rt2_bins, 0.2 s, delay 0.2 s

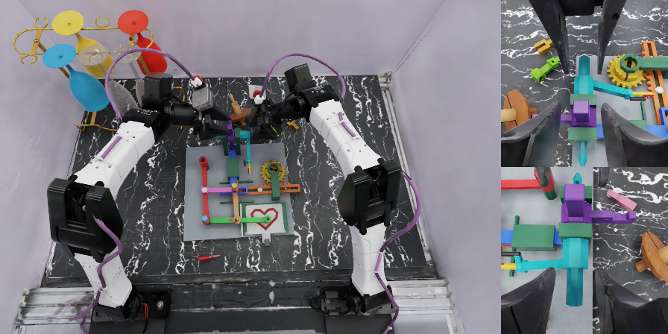R 462 -28 148, -5 88 -48, 100 4 -2, 40. L 459 46 188, 6 -97 -24, -100 -6 -2, 40. Camera 73 -3 839, 37 -2 -93, -2 -100 1

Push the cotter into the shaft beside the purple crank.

0 128 128 128 128 128 129 143 128 128 128 128 128 128 143
